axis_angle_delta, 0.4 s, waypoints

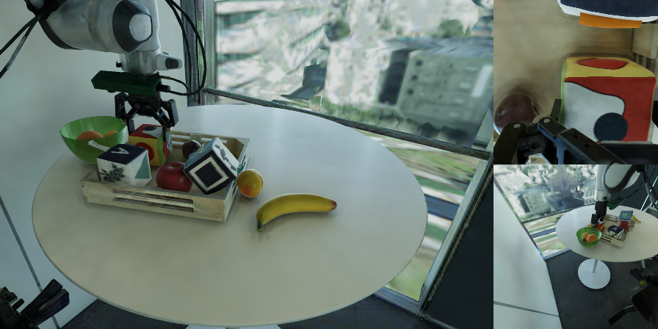R 612 179 65, -1 3 -100, -39 92 3, 88. Camera 166 -416 398, 72 48 -50, 57 -82 3

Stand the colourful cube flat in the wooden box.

position: 0.3 -0.5 -0.5; rotation: -0.88 -0.35 0.31 1.8
